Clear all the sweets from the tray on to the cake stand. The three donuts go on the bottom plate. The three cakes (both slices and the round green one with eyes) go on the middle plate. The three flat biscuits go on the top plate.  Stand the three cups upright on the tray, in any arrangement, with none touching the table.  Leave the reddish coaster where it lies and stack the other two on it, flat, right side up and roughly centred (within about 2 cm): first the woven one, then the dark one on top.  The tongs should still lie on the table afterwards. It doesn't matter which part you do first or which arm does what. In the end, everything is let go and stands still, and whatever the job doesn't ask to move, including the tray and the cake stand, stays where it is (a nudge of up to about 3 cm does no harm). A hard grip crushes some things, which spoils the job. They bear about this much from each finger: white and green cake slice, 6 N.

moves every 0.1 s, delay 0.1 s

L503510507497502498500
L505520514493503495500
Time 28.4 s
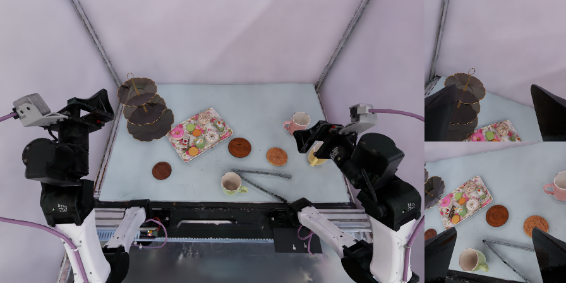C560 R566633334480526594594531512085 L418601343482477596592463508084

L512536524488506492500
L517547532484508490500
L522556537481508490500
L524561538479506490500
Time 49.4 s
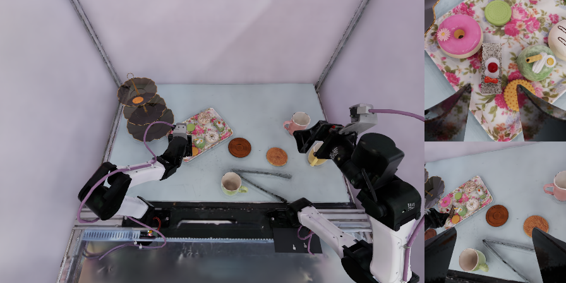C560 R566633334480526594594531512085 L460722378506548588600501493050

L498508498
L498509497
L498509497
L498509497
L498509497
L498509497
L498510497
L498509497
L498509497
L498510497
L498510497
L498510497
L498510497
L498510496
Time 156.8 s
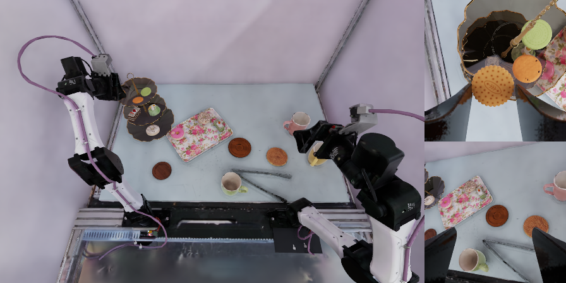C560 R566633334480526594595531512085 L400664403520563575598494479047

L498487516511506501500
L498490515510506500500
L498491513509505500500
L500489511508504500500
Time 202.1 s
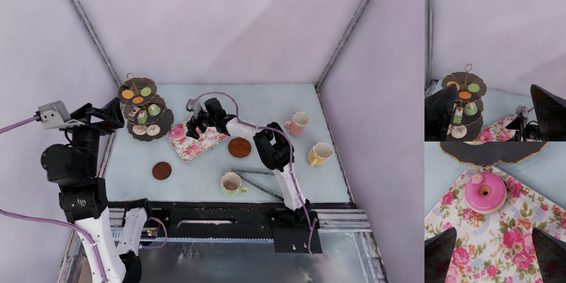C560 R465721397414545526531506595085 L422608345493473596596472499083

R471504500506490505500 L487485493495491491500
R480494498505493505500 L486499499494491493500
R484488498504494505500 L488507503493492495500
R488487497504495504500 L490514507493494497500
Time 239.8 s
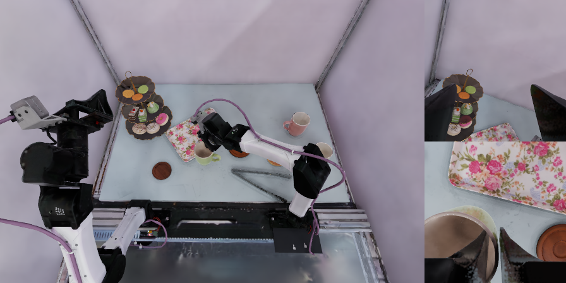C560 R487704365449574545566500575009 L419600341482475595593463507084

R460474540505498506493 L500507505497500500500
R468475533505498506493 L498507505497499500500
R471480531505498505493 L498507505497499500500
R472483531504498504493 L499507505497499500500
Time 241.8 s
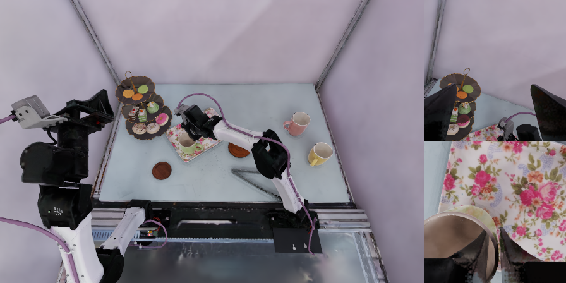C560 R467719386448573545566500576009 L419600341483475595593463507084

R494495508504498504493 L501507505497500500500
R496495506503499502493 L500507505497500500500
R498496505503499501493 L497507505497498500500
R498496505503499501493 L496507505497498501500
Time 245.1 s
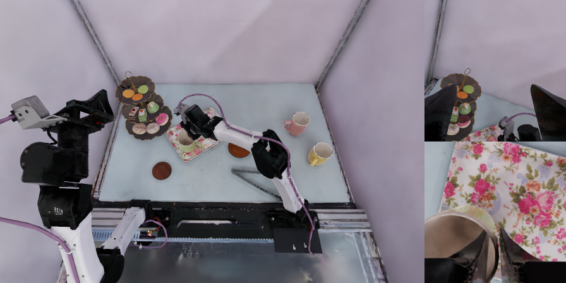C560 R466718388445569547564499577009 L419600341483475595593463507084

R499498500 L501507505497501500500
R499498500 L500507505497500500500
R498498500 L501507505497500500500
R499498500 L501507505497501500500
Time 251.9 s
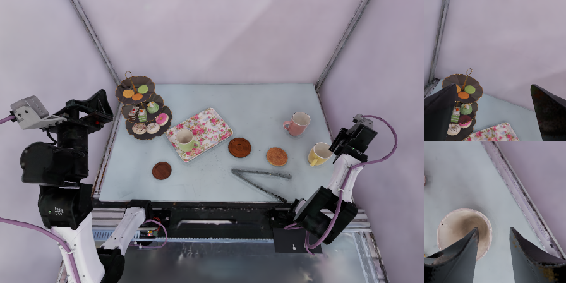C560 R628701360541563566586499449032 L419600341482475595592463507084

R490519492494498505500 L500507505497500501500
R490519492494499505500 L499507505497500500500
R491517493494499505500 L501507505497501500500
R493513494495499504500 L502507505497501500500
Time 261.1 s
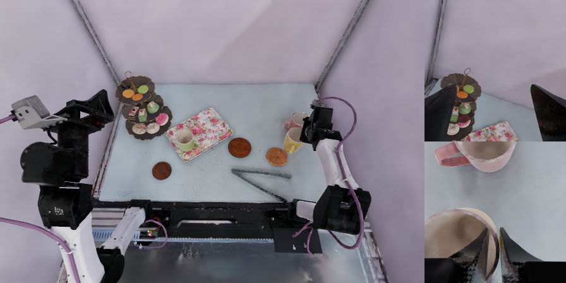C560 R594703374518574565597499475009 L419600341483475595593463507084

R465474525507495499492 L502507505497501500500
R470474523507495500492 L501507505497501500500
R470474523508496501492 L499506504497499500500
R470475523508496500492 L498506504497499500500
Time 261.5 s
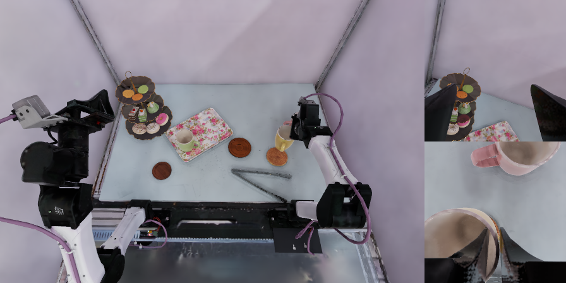C560 R583703378513574566598498483009 L419600341483475595593463507084

R463474526508494500492 L500507505497500500500
R468474524508495501492 L499506504497499500500
R469473525508496501492 L500506505
R469472525508496501492 L500506505
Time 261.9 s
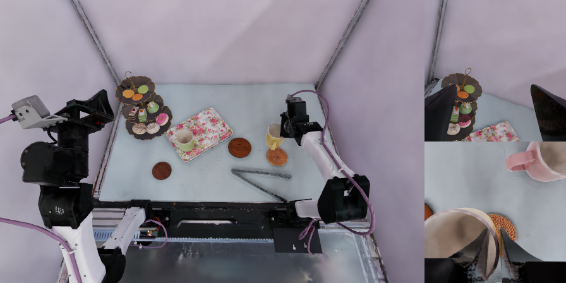C560 R573703381508574566600498490009 L419600341483475595593463506084

R461472528508494501492 L498506504497499500500
R467473524508495502492 L497506504497498500500
R467474523508495502492 L497506504497498501500
R466473524508496502492 L499506504
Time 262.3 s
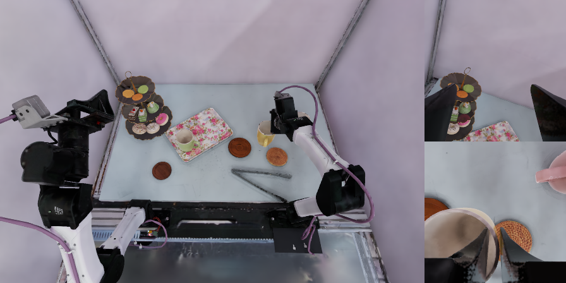C560 R563702385503574567600498498009 L419600341483475595593463506084

R458472528508494502492 L498506504
R464473524508495503492 L498506504
R465474523508495503492 L498506504
R465474523508496503492 L498506504
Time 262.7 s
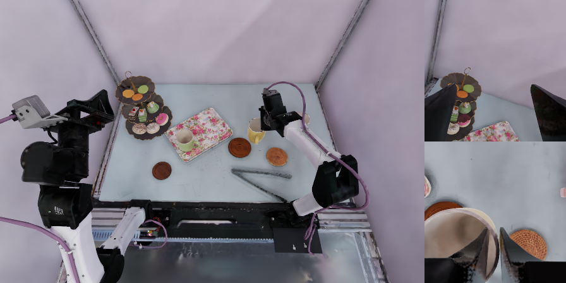C560 R552702389498574567600497505009 L419600341483475595593463506084

R457471528508494503492 L498506504
R463472524508495503492 L498506504
R464473523507495503492 L498506504
R464474522507495503492 L499506504
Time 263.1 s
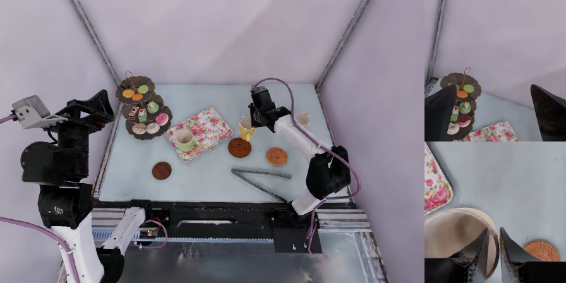C560 R542701393494573568599497512009 L419600341483475595593463507084

R456473525507494503492 L500506504
R463474521507495503492 L500506504
R463474519506495503492 L499506504
R463474520506495503492 L498506504
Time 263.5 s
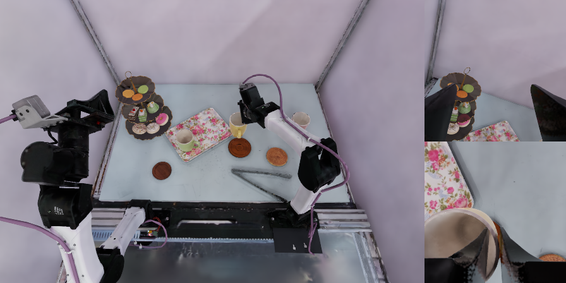C560 R531701398489573567598497519009 L419600341484475596593463506084

R456473524506494504492 L497506504497498501500
R463475519506495504492 L498506504
R463477516506494504492 L498506504
R462478515505494503492 L498506504
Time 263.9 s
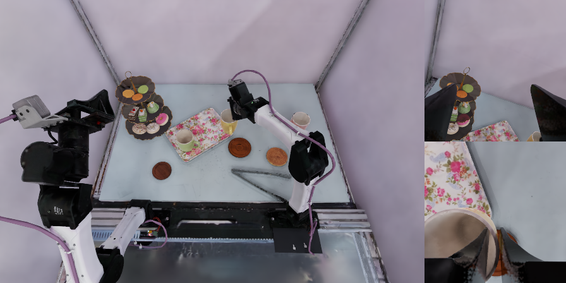C560 R520700402485573567597497525009 L420600341484475596593463506084

R454475520505492504492 L497506504497498501500
R460475517506493504492 L497505504498498501500
R460478514505492504492 L497505504498498501500
R460481511504491503492 L498505504
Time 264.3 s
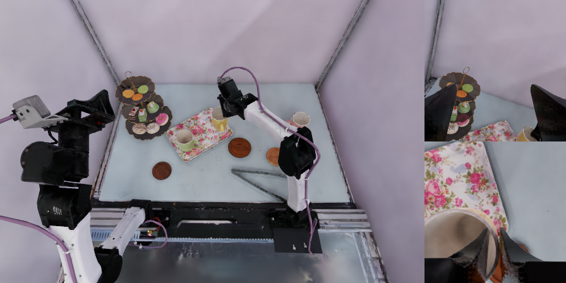C560 R509700406481572566595498530009 L420600341484475596593463506084

R452480516505490504492 L498505504
R459480512505491504492 L498506504
R459485508504490504492 L497505504497499501500
R459486506504489503492 L498505504
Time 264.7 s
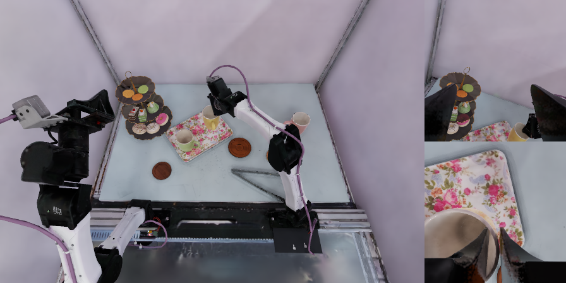C560 R498702409477572565593498536009 L419600341484475596592462506084

R453487510505488504492 L499505504
R461485508505490504492 L503505504
R464493504504491504492 L504504503
R469497502504491504492 L503504503
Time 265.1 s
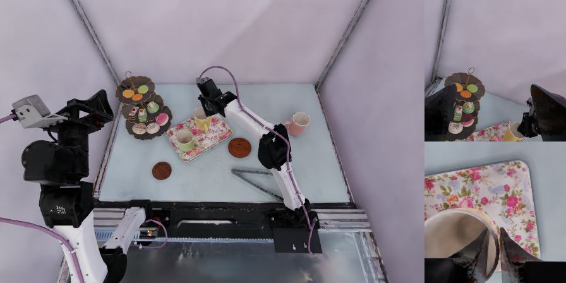C560 R488706411472572563590498543009 L418601342482476595593464509084

R472495505505492504492 L502503503
R476497506506494505492 L501503503
R479493507507495507492 L501503503
R482487508508496508492 L501503503
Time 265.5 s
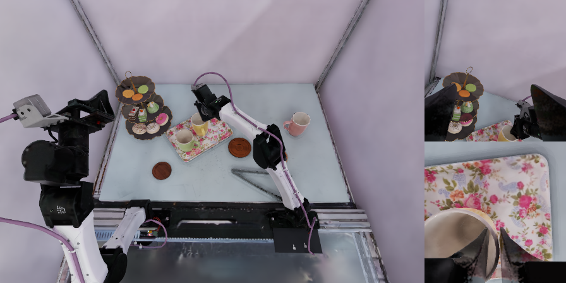C560 R484714410471575559588497547009 L419601342483476596593464508084

R486489508508496507492 L501503502
R487486507507497507492 L500503502
R487483507507497507492 L499503502
R490485504506497505492 L500503502
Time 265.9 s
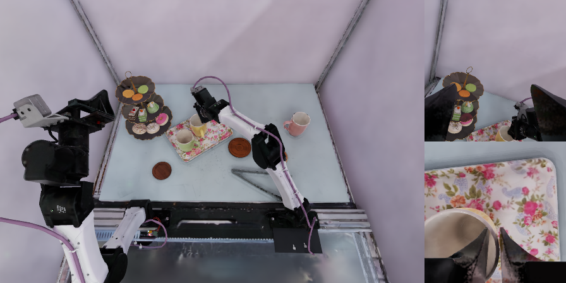C560 R482718411469573561588498547009 L419601342483476596593464508084

R491488503505497504492 L501503502
R493490501504497503492 L501503502
R494492499503497503492 L500503502
R495494498502497502492 L500503502
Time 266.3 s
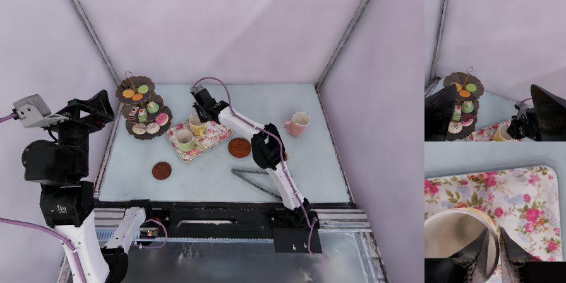C560 R481718412467570563588499547009 L419601342483476596593464508084

R496494498502497502492 L501503502
R495494498502497501492 L501503502
R495494498501497501492 L500503502
R496495498501497501492 L499503502
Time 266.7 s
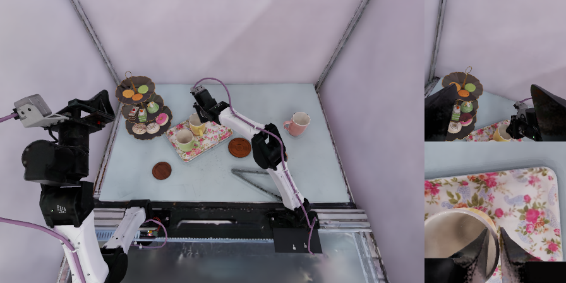C560 R481718412466570563588499547009 L419601342484476596593464507084

R496495498501497501492 L498503502
R495495498501497501492 L498503502
R495494498501497501492 L498503502
R496495498501497501492 L499503502
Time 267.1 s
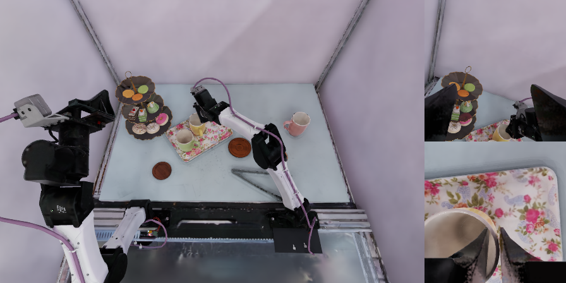C560 R481718412466570563588499547009 L419601342484476596593464507084

R495495498501497501492 L498503502
R496495498501497501492 L498503502
R496494498501497501492 L498503502
R496494498501497501492 L498503502
R495494498501497501492 L498503502
R495494498501497501492 L499502501
R496494498501497501492
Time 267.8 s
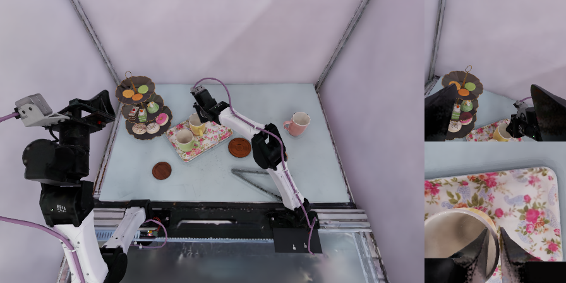C560 R481718412466570563588499547009 L419601342484477596593464507084

R496495498501497501492
R496495498501497501492
R495494498501497501492
R496495498501497501492
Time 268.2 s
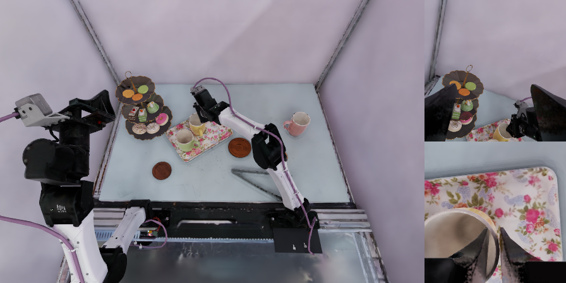C560 R481718412466570563588499547009 L419602342483478596593464508084

R496494498501497501492
R496495498501497501492
R495495498501497501492
R495495498501497501492
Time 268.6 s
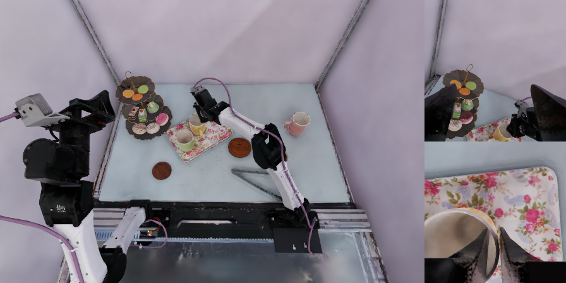C560 R481718412466570563588499547009 L419602342483478596593464508084

R495495498501497501492
R495494498501497501492
R496493498501497501518
R496491498501497501518
R496484498501497501517
R497476498
R497464498
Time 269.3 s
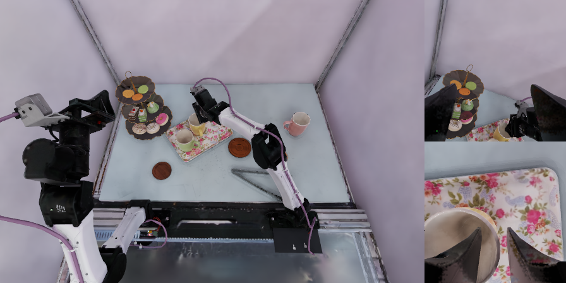C560 R480717412466570563588500548026 L419602342483478596593464508084

R497452499
R497447499
R500453496
R513470494497500496500
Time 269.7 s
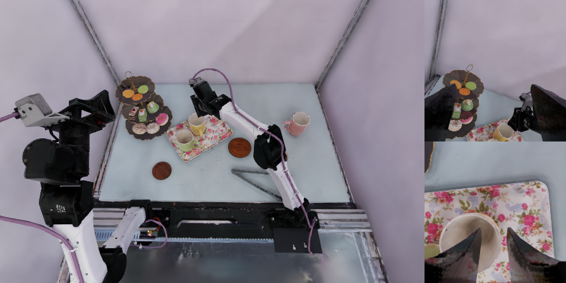C560 R479703414463565566588501548026 L419602342483478596593464508084

R525487493495502494500
R545501493493506493500
R561500494493509494500
R578493494495513495500
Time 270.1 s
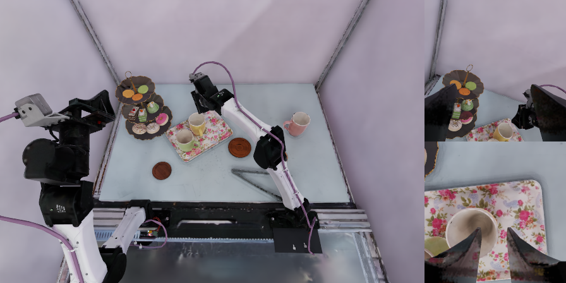C560 R483701412466569564588500547026 L419602342483478596593464508084

R584478497500515499500
R582472496503516501500
R577475496505516502500
R574481497504516502506
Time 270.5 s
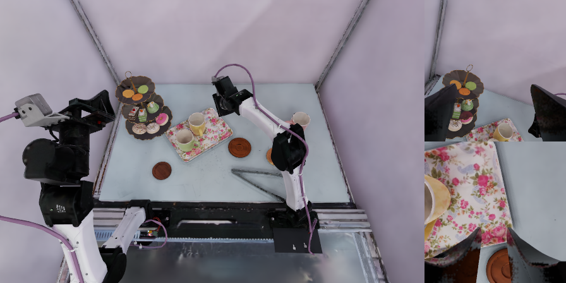C560 R508702409479575562594498535026 L419602342483478596593464508084

R575488497503516501506
R576490498503516501505
R577489498503516501500
R577486499504516501500
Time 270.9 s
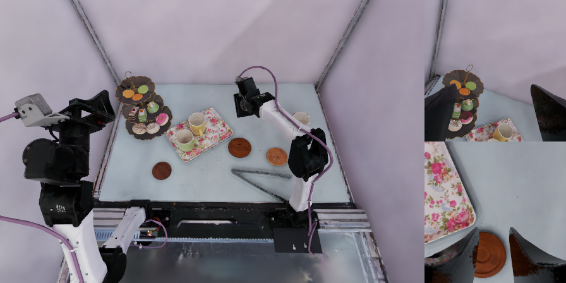C560 R532702406489576564598498520032 L419602342483478596593464508084

R576483500504516501500
R575483499503515501500
R574484497502515501500
R573486494501514501500
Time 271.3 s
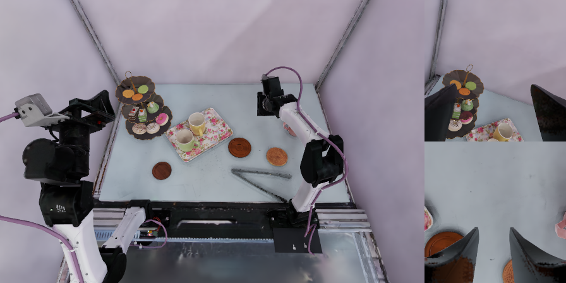C560 R556700406501575566600498501032 L419602342483478596593464508084

R573487491500513500500
R572488488499512500500
R572489484498512500500
R570494480497511500500
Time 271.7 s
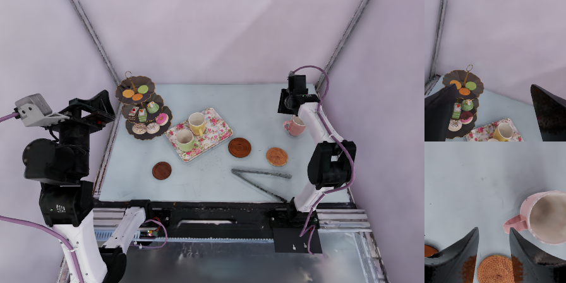C560 R580697406512574567598500482032 L419602342483478596593464508084

R568498477497511500500
R557506479497509501500
R547511481497507501500
R528514488498503501500
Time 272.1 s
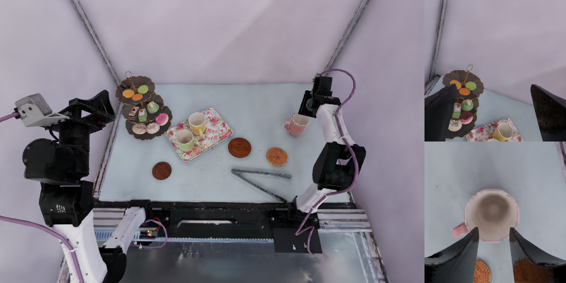C560 R602698401522575562594499467032 L419602342483478596593464508084

R516513496
R505507501
R502501503502497499500
R501498503
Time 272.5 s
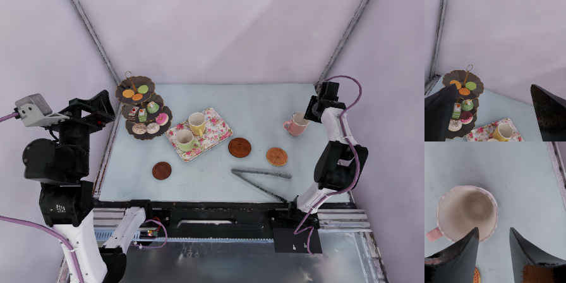C560 R608703399524576560593500464032 L419602342483478596593464508084

R501498501
R501498500
R501499499
R501498499
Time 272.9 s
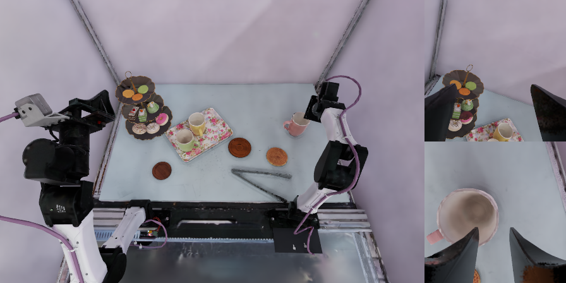C560 R608703399524576561593500464032 L419602342483478596593464508084

R502498499
R501498499
R501498499
R501498499
R501498499
R501498499
R501498499
R501498499
R501498499
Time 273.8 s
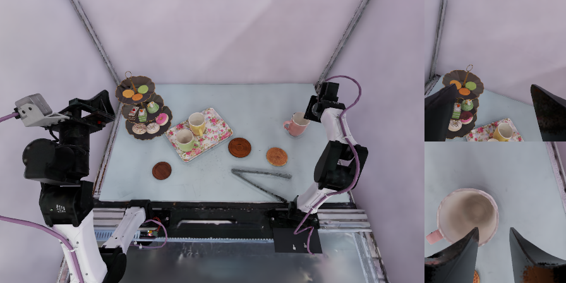C560 R608703400523576561594499465032 L419602342483478596593464508084

R501498499
R501498499
R501498499
R501498499
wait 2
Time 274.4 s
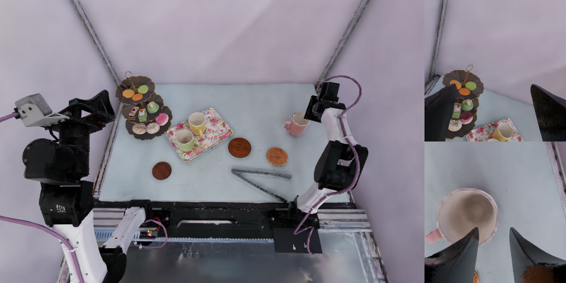C560 R608703399523576561594499466032 L419602342483478596593464508084

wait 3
R503508504
R505516508
R505516508
R505524509
R503529509
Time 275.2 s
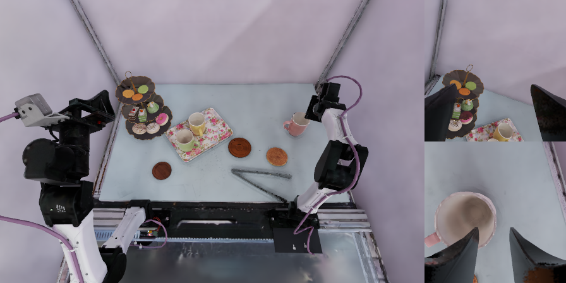C560 R609703400523575562594499466032 L419602342483478596593464508084

R503531508
R503528508
R503523507
R502520507
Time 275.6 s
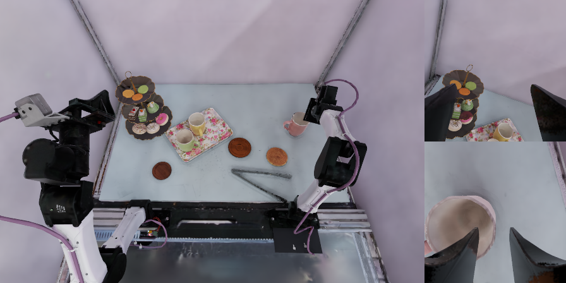C560 R610709402523575562594499466032 L419602342483478596593464508084

R502521506
R501522506
R501520505
R501519504
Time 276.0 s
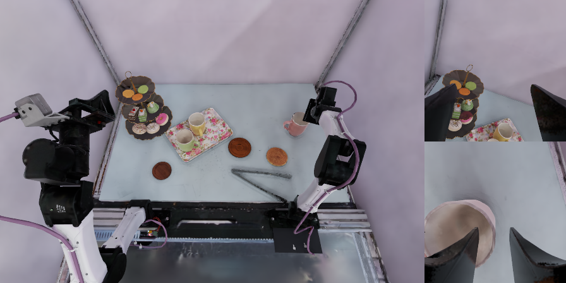C560 R610711403523575562594499466032 L419602342483478596593464508084

R501518503
R500516503
R500516502
R500515502
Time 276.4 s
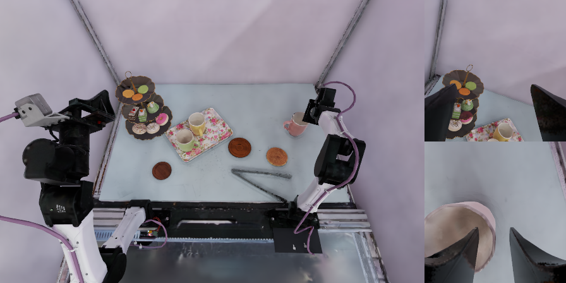C560 R610712403523574563594499466032 L419602342483478596593464508084

R500515501
R500515501
R500515501
R500514501
R500514501
R500514501
R500514501
R500514501
R500513501
R500509500
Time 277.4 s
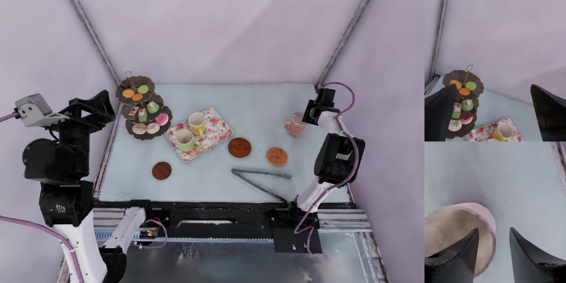C560 R610714403523575562594499466032 L419602342483478596593464508084

R500503501
hold
hold
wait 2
R500499501500500500468
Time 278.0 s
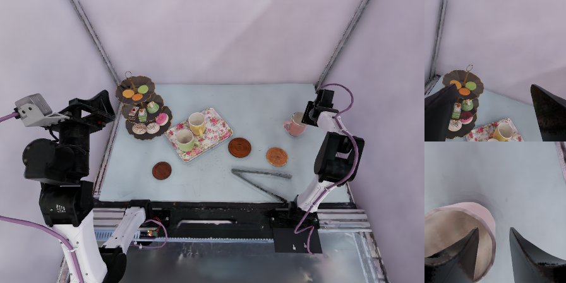C560 R610716403523576561594499466032 L419602342483478596593464508084

R500499500500500500468
R500499500500500500480
R500499500500500500494
R500499500500501500494
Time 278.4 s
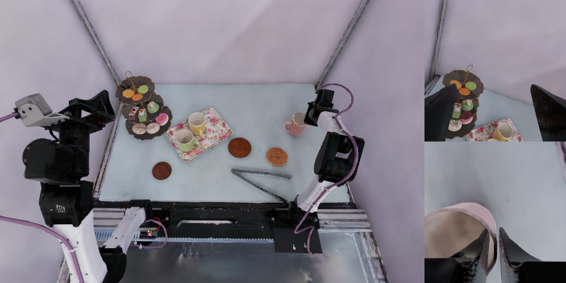C560 R610716403523576561594499466008 L419602342483478596593464508084

R500499500500501500494
R500488501
R500476501
R496458502500499500494
R493440505
R478428512504495500494
R463425516506491499494
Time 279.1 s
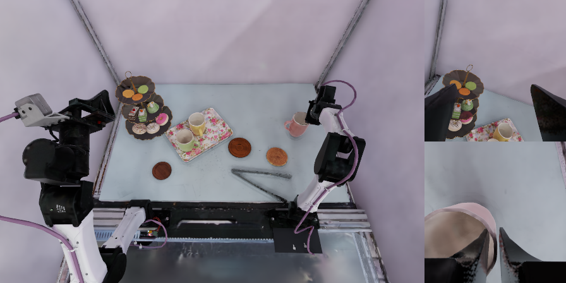C560 R610710402521579557594498467008 L419602342483478596593464508084

R449440513505488500494
R443454508504487500494
R447463505503489500494
R466467504505493500494
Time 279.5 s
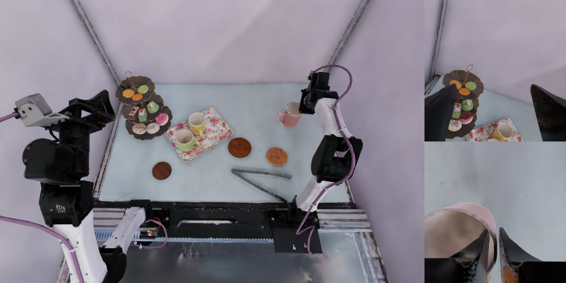C560 R596699406515579559598498478008 L419602342483478596593464508084

R468463507507494500494
R465463510508493501494
R456462511508491501494
R462464511509492501494
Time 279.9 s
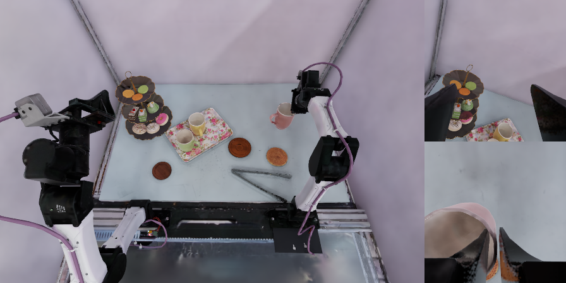C560 R586698406509581558599498487008 L419602342483478596593464508084

R461468511508492501494
R462472510507493501494
R456471511507491501494
R463471511508493502494
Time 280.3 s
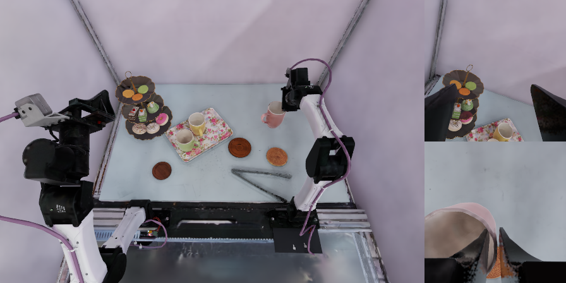C560 R575695407504580560600498497008 L419602342483478596593464508084

R461473511508492502494
R461474510507493502494
R454474512507491502494
R462473511508493502494
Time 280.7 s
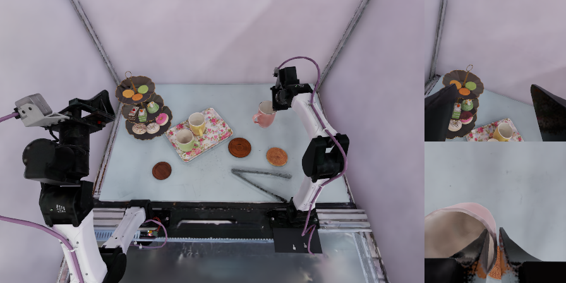C560 R564695408498580560600498506008 L419602342483478596593464508084

R459475510508492503494
R460475509508492503494
R454475512508491503494
R461475511508493503494
